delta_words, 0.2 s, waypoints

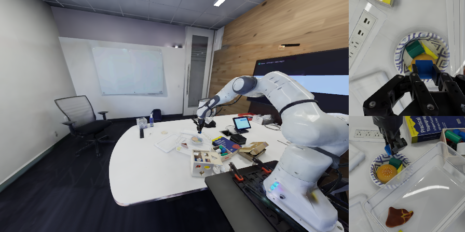R 292 561 984, 1 100 1, -63 2 -77, 29. Camera 700, 1 36 93, 100 -2 0

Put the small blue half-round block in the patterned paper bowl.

R down 9 away 16 tipnear 1 ccw 1 tipleft 1 close 29
